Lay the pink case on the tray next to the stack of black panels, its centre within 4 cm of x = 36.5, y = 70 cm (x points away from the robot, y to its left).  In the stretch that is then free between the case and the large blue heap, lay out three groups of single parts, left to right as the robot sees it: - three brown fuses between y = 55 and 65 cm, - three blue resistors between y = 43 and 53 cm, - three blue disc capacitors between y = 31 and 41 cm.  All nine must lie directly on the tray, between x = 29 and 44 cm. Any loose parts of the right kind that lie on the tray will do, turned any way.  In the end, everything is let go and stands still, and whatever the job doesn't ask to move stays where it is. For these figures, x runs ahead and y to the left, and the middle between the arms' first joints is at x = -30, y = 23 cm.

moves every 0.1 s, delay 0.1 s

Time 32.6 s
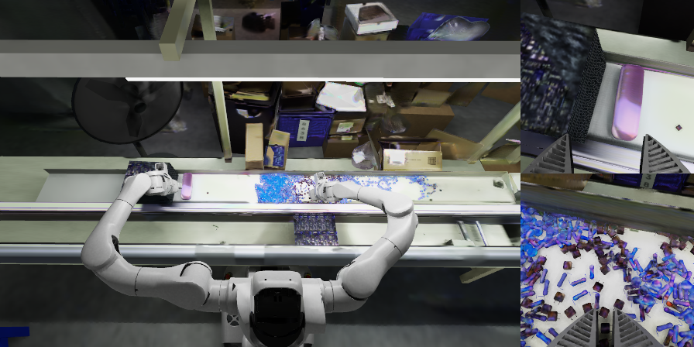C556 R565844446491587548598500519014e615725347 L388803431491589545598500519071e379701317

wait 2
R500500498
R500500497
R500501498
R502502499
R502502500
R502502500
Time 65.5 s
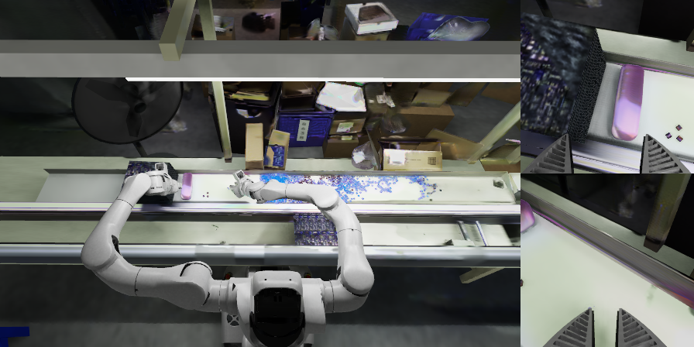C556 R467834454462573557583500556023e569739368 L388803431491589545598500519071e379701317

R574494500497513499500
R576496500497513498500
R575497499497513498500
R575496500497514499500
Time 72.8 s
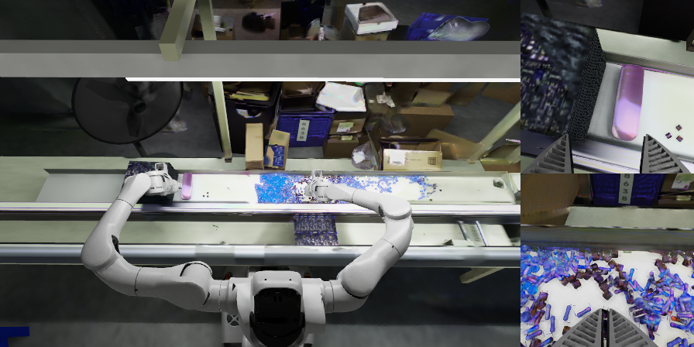C556 R561838453498583555600500503004e613731349 L388803431491589545598500519071e379701317

R469483500501494500496
R452488499502491500496
R438495497502489500496
R434499498502488500496
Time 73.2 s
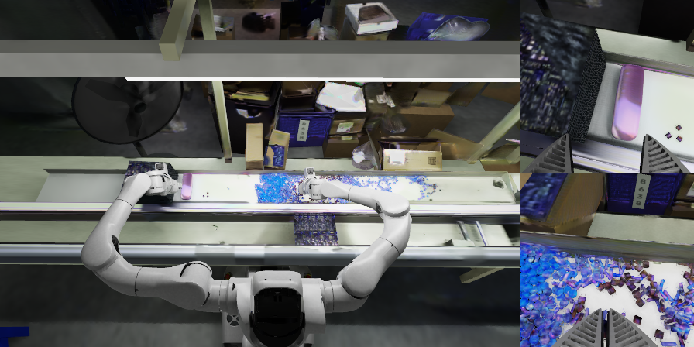C556 R542834452492582556599500514004e607730353 L388803431491589545598500519071e379701317

R432502498503488500496
R432503498503488500496
R432503497502488501496
R432502497502488501496
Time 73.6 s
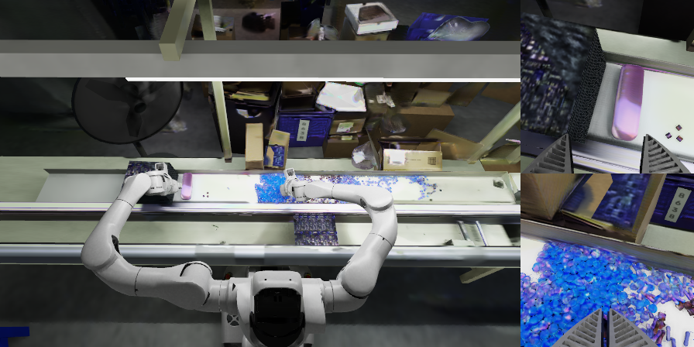C556 R516833453482580557595500530004e596732361 L388803431491589545598500519071e379701317

R432503497503488500496
R432504495502488500496
R432504495502488501496
R432503496502487501496
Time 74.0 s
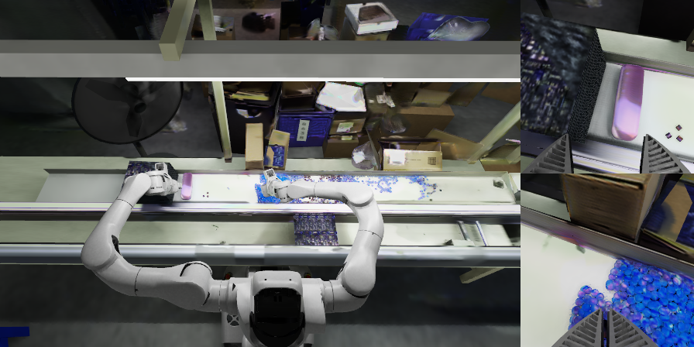C556 R490834453472578556590500544004e582734366 L388803431491589545598500519071e379701317

R432504495502487501496
R432503495502488501496
R433505494502488501496
R433507494502488501496
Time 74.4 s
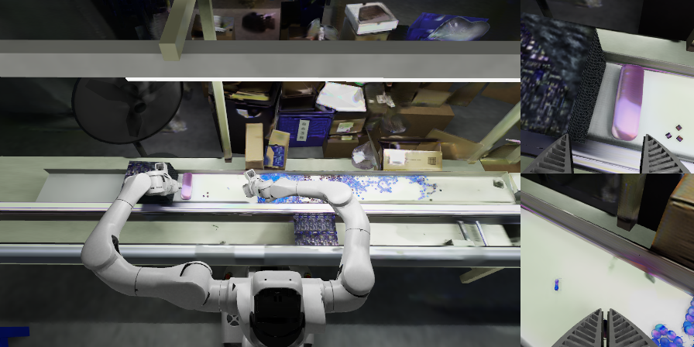C556 R467834453463576553582500557004e567738368 L388803431491589545598500519071e379701317

R445514494501490501496
R454520494501492500496
R474523495501495500496
R489523495
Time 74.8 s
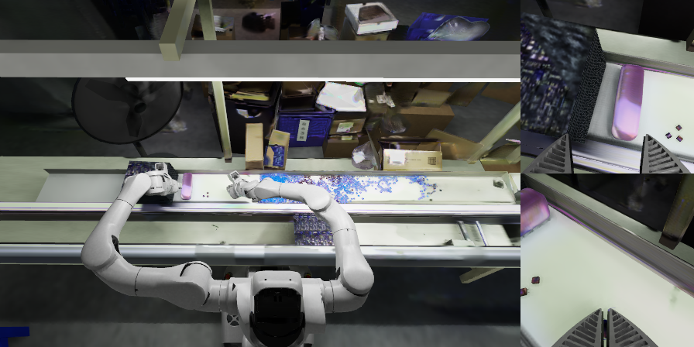C556 R449841452456575550575500566004e553743367 L388803431491589545598500519071e379701317

R498514498500500500515
R498506499500500500515
R499502499500500500513
hold
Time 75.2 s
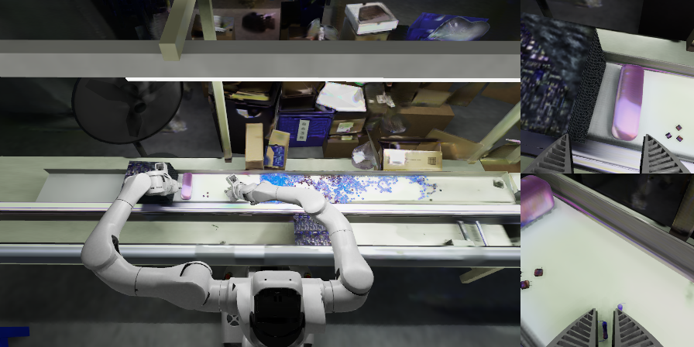C556 R449843452457575550576500565017e551746366 L388803431491589545598500519071e379701317

R499502499
R499502499
hold
hold
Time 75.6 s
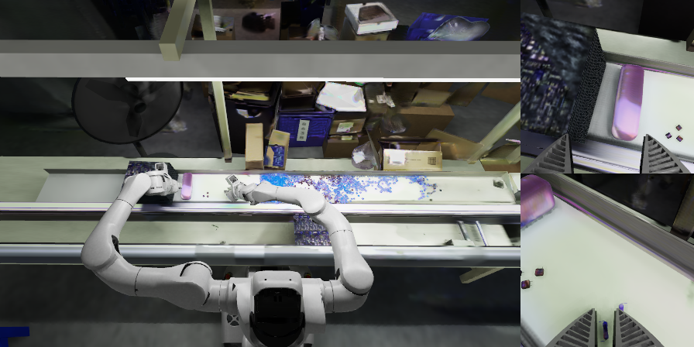C556 R448843451457575550576500565017e552745366 L388803431491589545598500519071e379701317

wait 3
R503487501
R505475501
R525470504498505498507
R544473505496510496507
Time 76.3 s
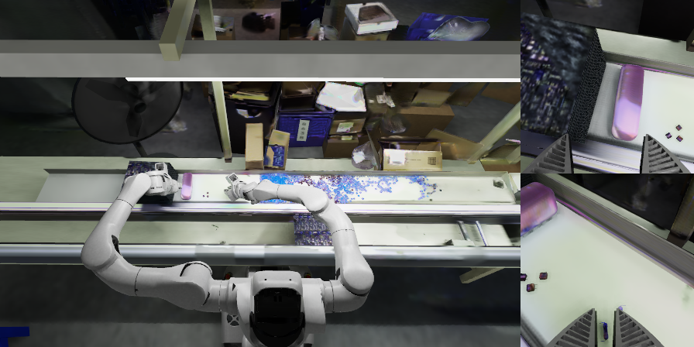C556 R452837451458576550577500564020e556741368 L388803431491589545598500519071e379701317

R561483507495513495505
R570491507494514495500
R575496507493515496500
R574496507493516497500
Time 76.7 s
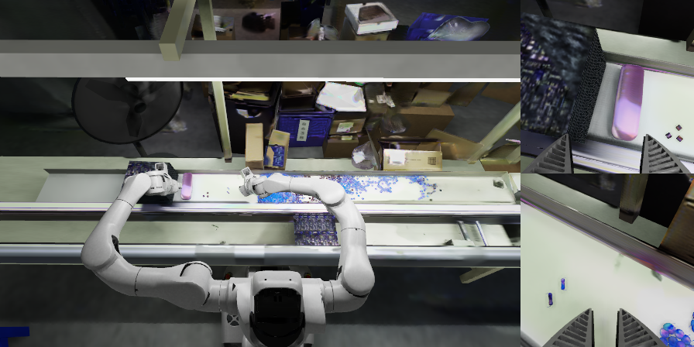C556 R482834452475583549589500545023e569734369 L388803431491589545598500519071e379701317

R575497507492516497500
R574497506492516497500
R574497507492516497500
R574498506492515497500
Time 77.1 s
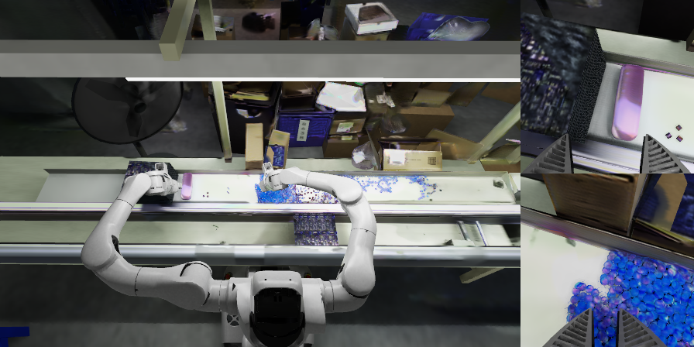C556 R507834453487589544596501526023e580731368 L388803431491589545598500519071e379701317

R575498506492515498500
R576498506492516498500
R571500506493515499500
R565503506493514499500
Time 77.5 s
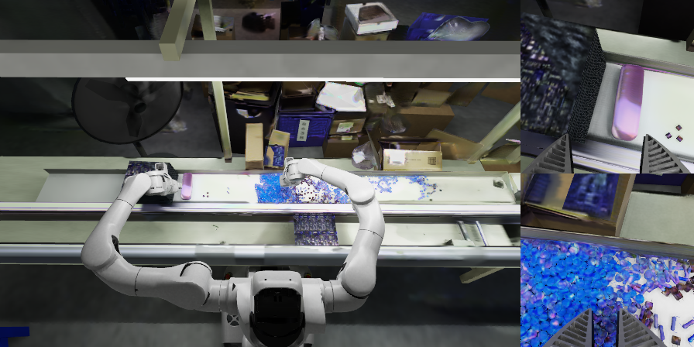C556 R539834456499594534600500503023e587730366 L388803431491589545598500519071e379701317

R549510506494510500500
R533515506496507500500e497505501
R515520502498503500500e494507501
R502517503
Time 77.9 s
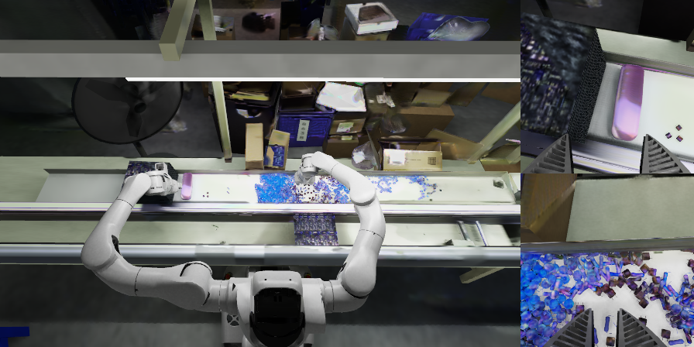C556 R552839458502595530600500494023e588731365 L388803431491589545598500519071e379701317

R499511501
R500504499
hold
hold
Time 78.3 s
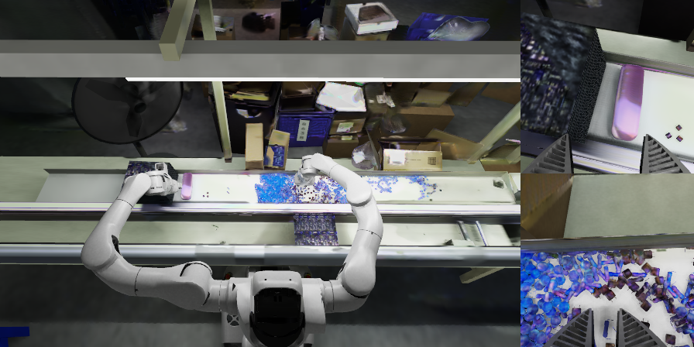C556 R551842458502595530600500494023e587733365 L388803431491589545598500519071e379701317

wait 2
R500502500500500500489
R500504500500500500489
R500505500500500500494
R500505500
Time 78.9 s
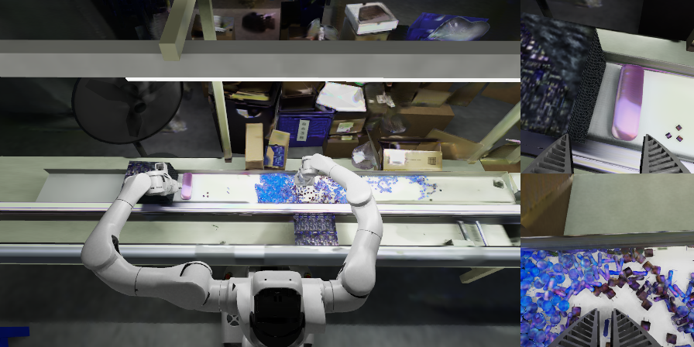C556 R551843458502595530600500494012e587733365 L388803431491589545598500519071e379701317

R500505500
R500504500
R500503500
R500502501
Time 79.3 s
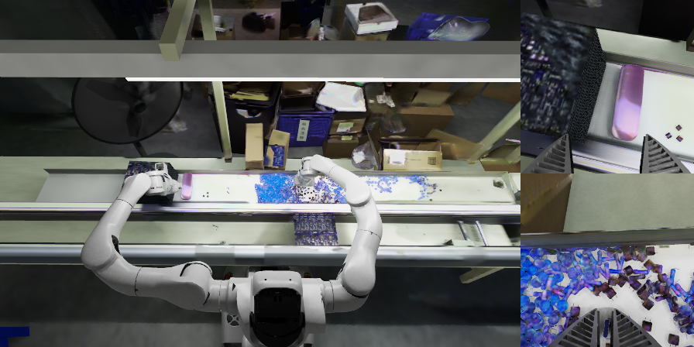C556 R551844457502595530600500494012e586734365 L388803431491589545598500519071e379701317

hold
hold
hold
hold
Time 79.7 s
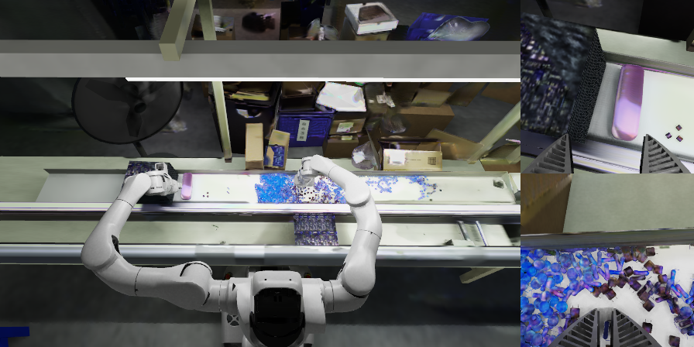C556 R551845458502595530600500494012e586734365 L388803431491589545598500519071e379701317

R500500498
R500500497
R501501498
R502501500
hold
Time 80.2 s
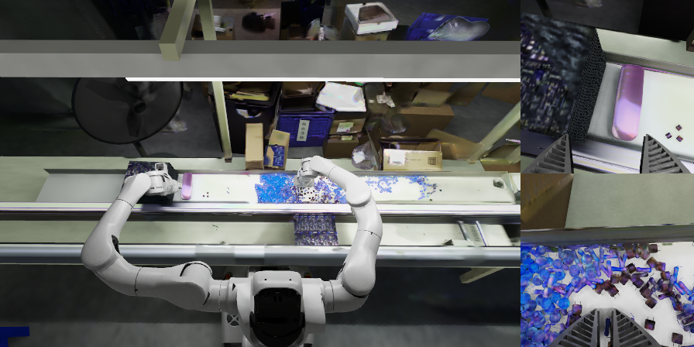C556 R551845457501595530600500494012e587734365 L388803431491589545598500519071e379701317

hold
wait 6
R502501500500500500488
R502501500500500500488
hold
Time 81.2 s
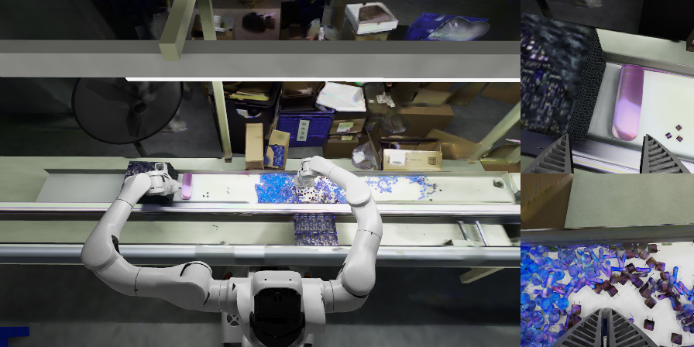C556 R551845457501595530600500495004e587734365 L388803431491589545598500519071e379701317

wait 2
R501497500
R501494500
R501488500
R499482500
R498487500
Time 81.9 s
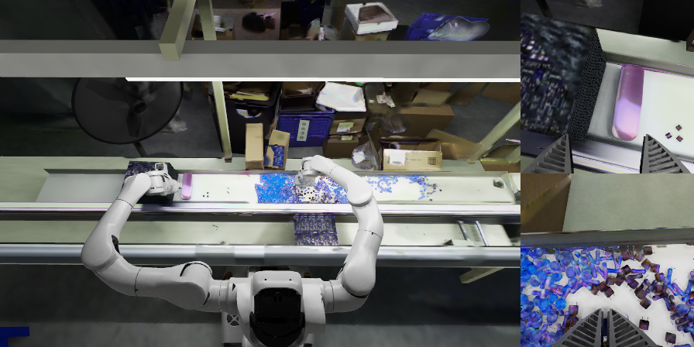C556 R552842457502595530600500494004e588733365 L388803431491589545598500519071e379701317

R498494500
R497497499
R497497500
R497497500
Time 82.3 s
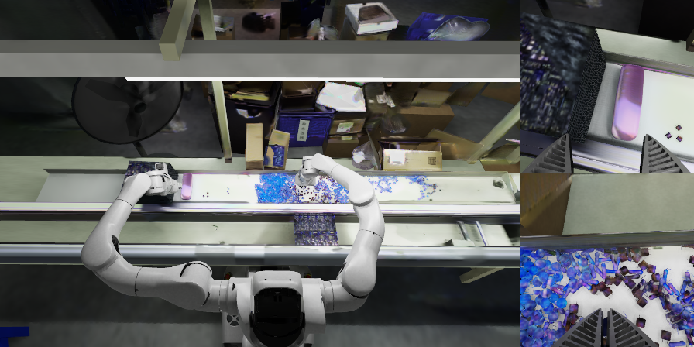C556 R552841457502595530600500494004e588732365 L388803431491589545598500519071e379701317

R497497500
R498498500
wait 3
R493491499500499500496
R487483498501498500496
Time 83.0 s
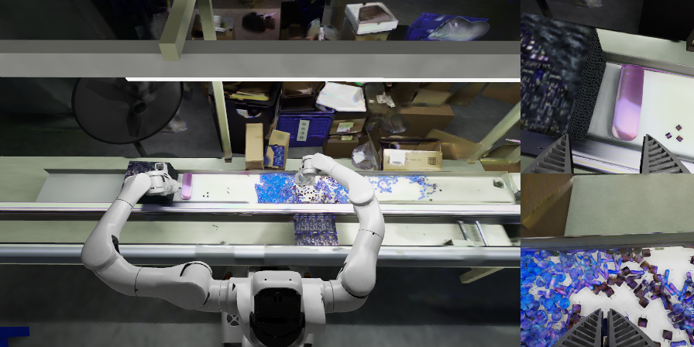C556 R551839457502595530600500495004e588731365 L388803431491589545598500519071e379701317

R466484497503494500496
R450489496505491500496
R438494494506488500496
R435498493506487500496
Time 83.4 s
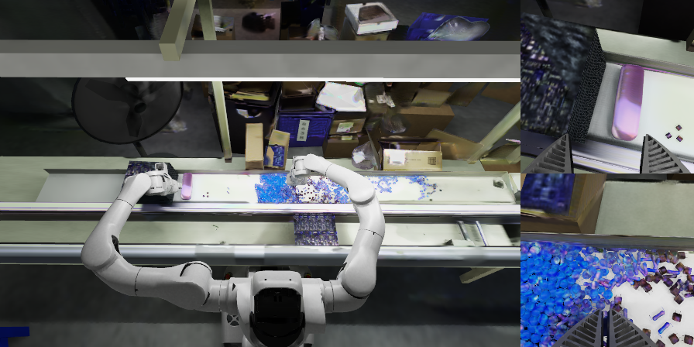C556 R533835454498594535600500506004e585728366 L388803431491589545598500519071e379701317

R433500492506487501496
R433501492506488501496
R433502491506488502496
R432502490506487502496e471501505
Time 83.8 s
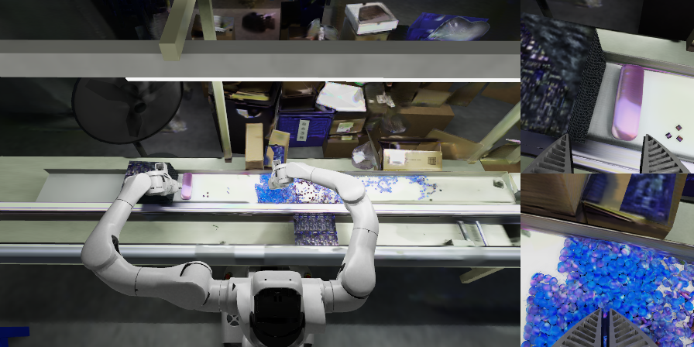C556 R507834452490590541597500523004e577729369 L388803431491589545598500519071e379701317

R432502490505487502496e468502504
R432501491506487501496
R432500492506488502496
R431501490505487503496
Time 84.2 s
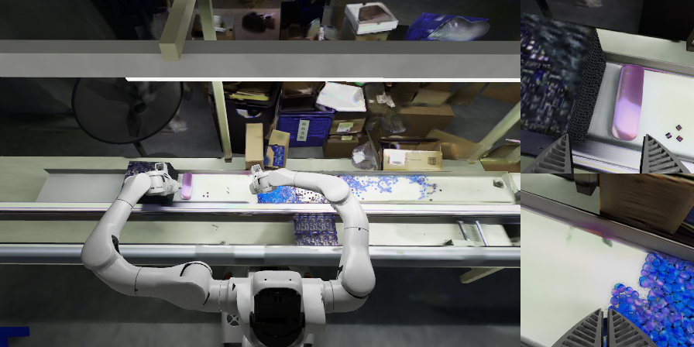C556 R481834449481587545592500540004e564731370 L388803431491589545598500519071e379701317

R432503490505487503496
R433506489505488503496
R442513490504490503496
R453519492503492502496
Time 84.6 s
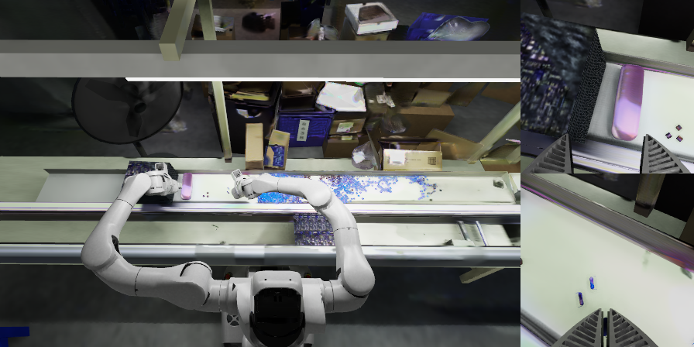C556 R453836446469582547584500555004e550736368 L388803431491589545598500519071e379701317

R474522495502495501496
R488522495
R498514499501499500515
R499505500501500500515
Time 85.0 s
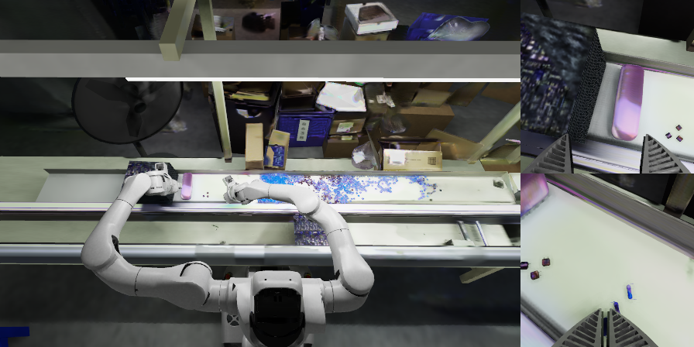C556 R449842445467582547582500558005e545741366 L388803431491589545598500519071e379701317

R499501501500500500513
hold
R500502499
R500503498
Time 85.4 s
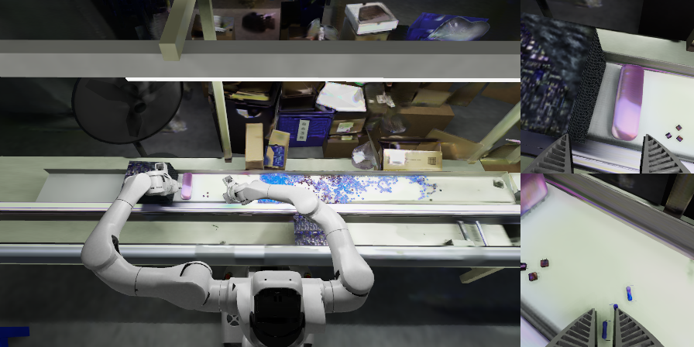C556 R449842445467582547582500558017e544741366 L388803431491589545598500519071e379701317

hold
hold
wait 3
R502488500
R504476500
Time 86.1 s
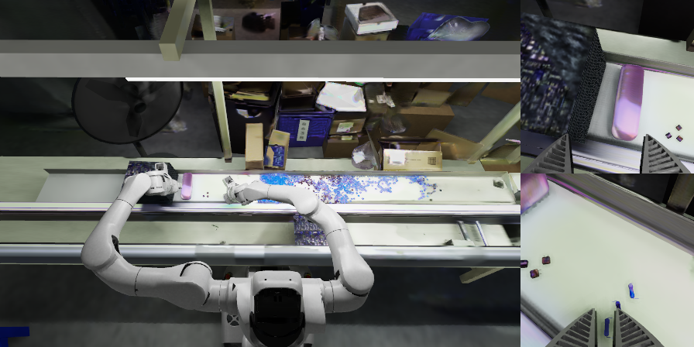C556 R449842444467582547582500558017e546740367 L388803431491589545598500519071e379701317

R522471502500503500510
R541473502499504499510
R558482503498506499505
R567488504498507499500
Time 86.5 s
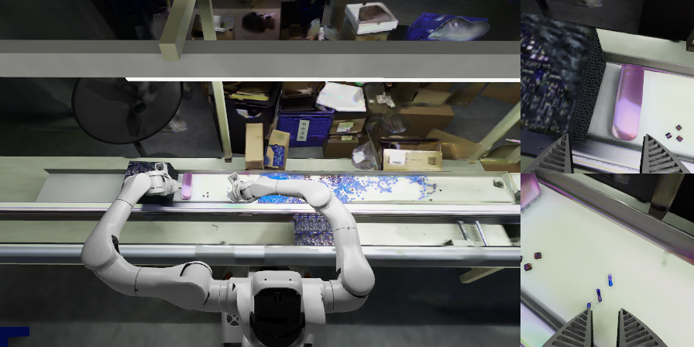C556 R466834443471584546584500554025e561731369 L388803431491589545598500519071e379701317

R572494502498508499500
R573496502497508499500
R573496502497508499500
R573496503498508499500
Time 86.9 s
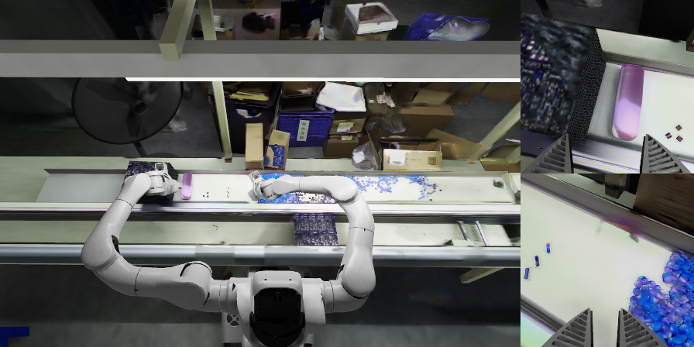C556 R491833442476586545589500546025e579726368 L388803431491589545598500519071e379701317

R573496502498508499500
R573496503498508499500
R572496502497507499500
R572496500497507499500
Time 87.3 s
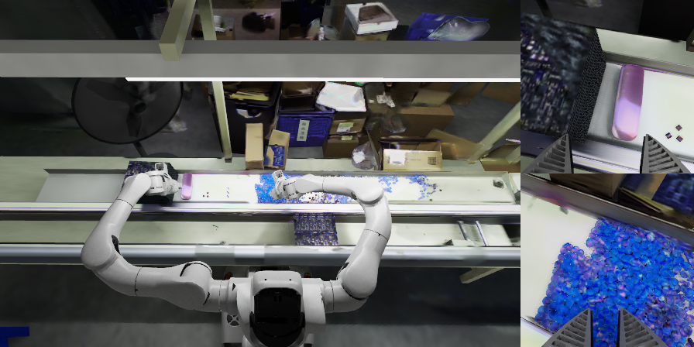C556 R520834442482588544593500537025e597722361 L388803431491589545598500519071e379701317

R572495501497507499500
R572496500497507499500
R572496501498507499500
R571497501498507499500
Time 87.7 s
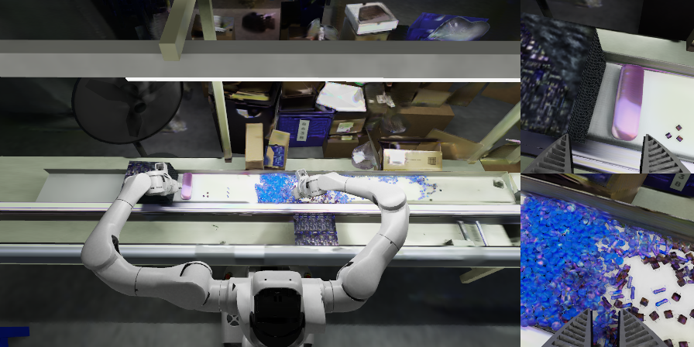C556 R552834440488590541596500527025e611720351 L388803431491589545598500519071e379701317

R571497500497508499500
R572496501497508499500
R572496501497507499500
R573497500497507499500
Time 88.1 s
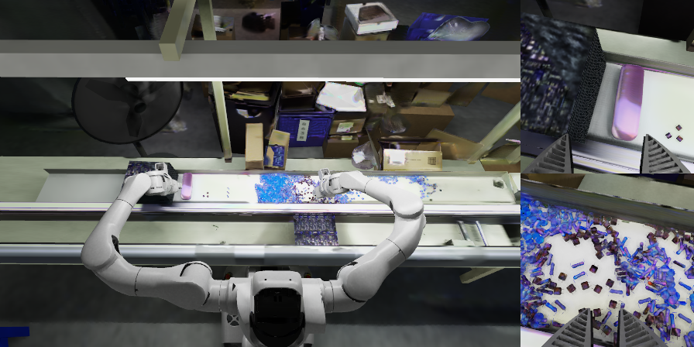C556 R580834439493593537598500517025e618719343 L388803431491589545598500519071e379701317

R573497500497507499500
R572497499497508500500
R572497499497508500500
R573498499497507499500
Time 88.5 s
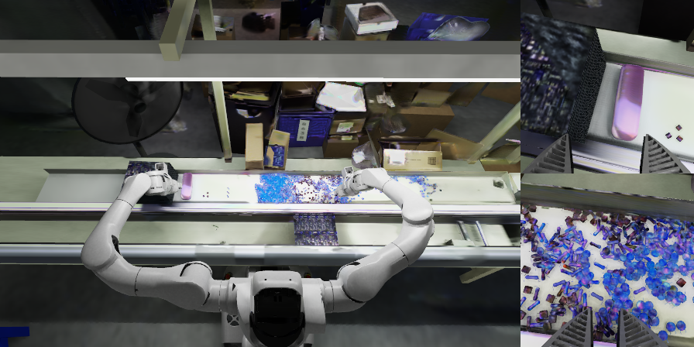C556 R609834439497594534600501508025e621719339 L388803431491589545598500519071e379701317

R568501500497507499500
R563504499497507499500
R548511499497505500500
R535515501498503500500
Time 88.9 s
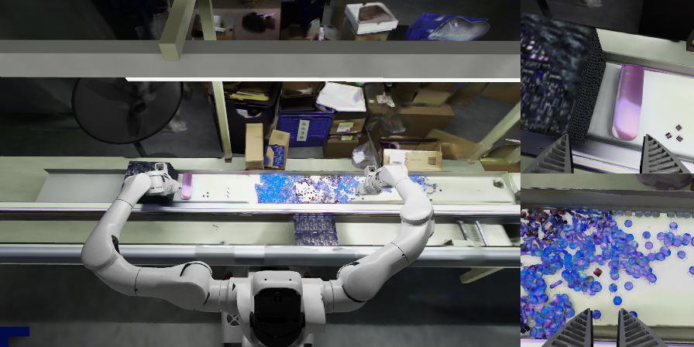C556 R629835439499595531600501500025e621722340 L388803431491589545598500519071e379701317

R518518502
R506519503
R500511503
R499504502
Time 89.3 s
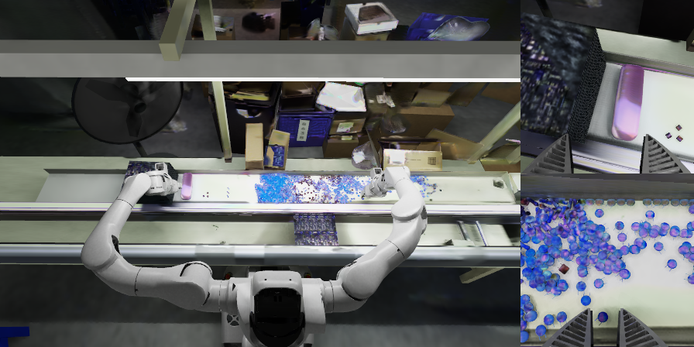C556 R635842438500596529600500499025e618725343 L388803431491589545598500519071e379701317

R498499503
R498499503
R498499502
R498498502
R498498502
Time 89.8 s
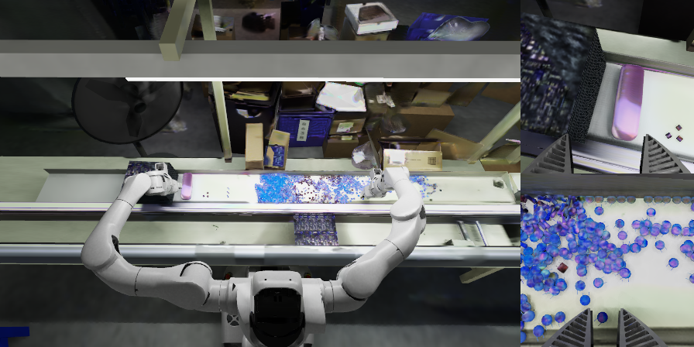C556 R634842439500596529600500499025e618726343 L388803431491589545598500519071e379701317

R500498502
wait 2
R499501503500500500492
R498503504500500500492
R498506502500500500495
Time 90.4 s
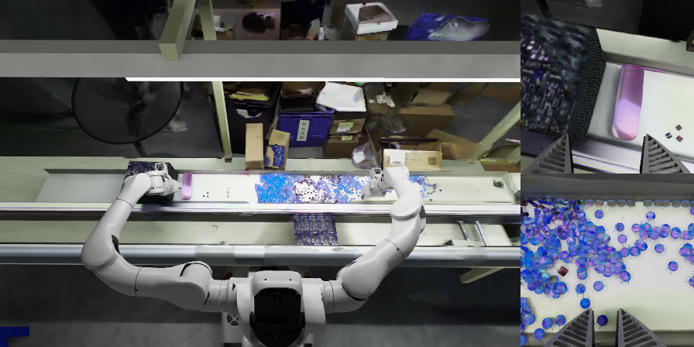C556 R634841440500595530600500499017e618726343 L388803431491589545598500519071e379701317

R498507500
R499506500
R499505500
R499505499
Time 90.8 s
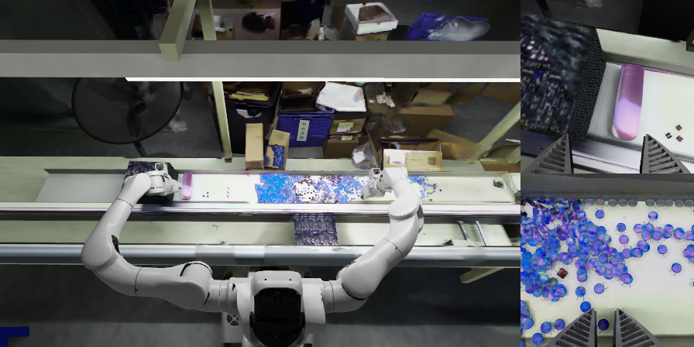C556 R634843440501595530600500499017e617727344 L388803431491589545598500519071e379701317

R498505499
R498504499
R498503499
R499502499
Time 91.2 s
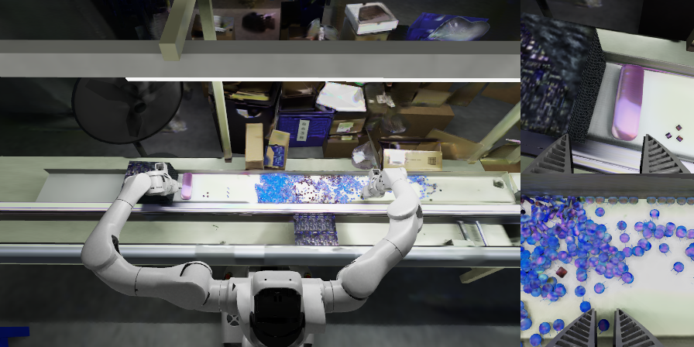C556 R634844440500595530600500499017e617728344 L388803431491589545598500519071e379701317

R499502499
R499502499
hold
hold
hold
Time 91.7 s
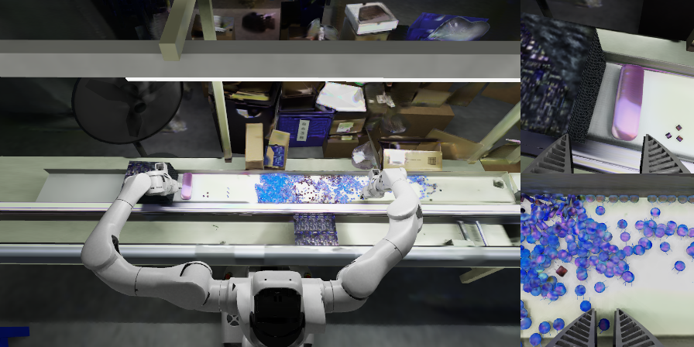C556 R634845440500595530600500499017e617728344 L388803431491589545598500519071e379701317

hold
R500501500
R500502500
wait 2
R500500500
hold
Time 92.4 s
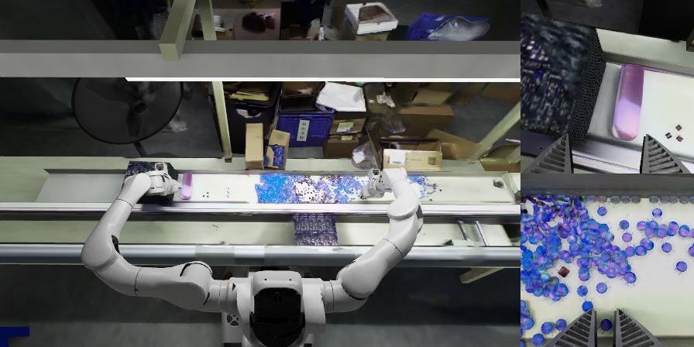C556 R633844440500595530600501499017e617728344 L388803431491589545598500519071e379701317

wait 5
R501501499
R502503498
R502503498
R502501499
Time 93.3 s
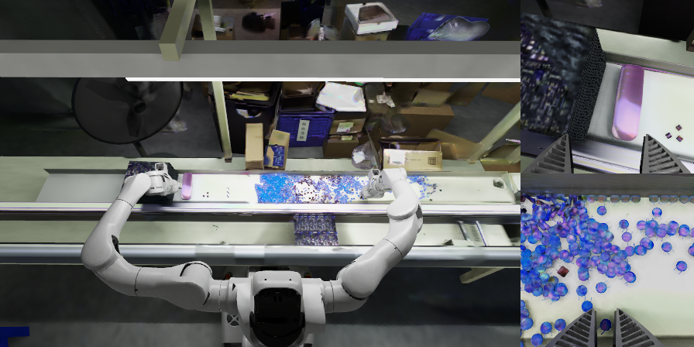C556 R634845440500595530600500499017e617728344 L388803431491589545598500519071e379701317

hold
hold
R501501500500500500490
R501501500500500500490
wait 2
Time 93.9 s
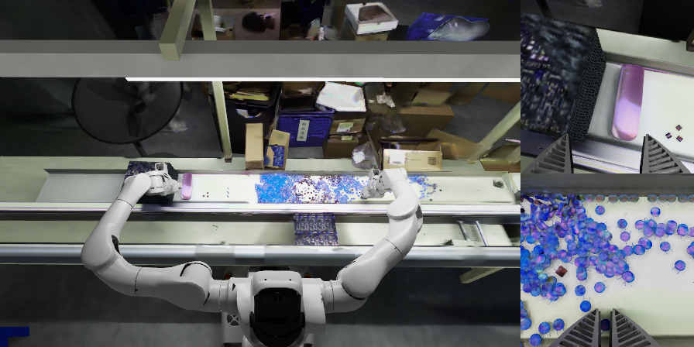C556 R634845440500595530600500499010e617728344 L388803431491589545598500519071e379701317

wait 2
R500498500
R500495500
R500488500
R501483499
R503488499
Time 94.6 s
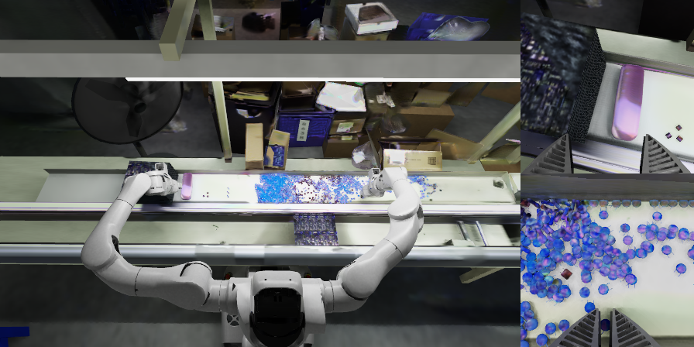C556 R633841441499595530600501499010e617727344 L388803431491589545598500519071e379701317

R503495499
R503500498
R503500498
R503500498
R503500498
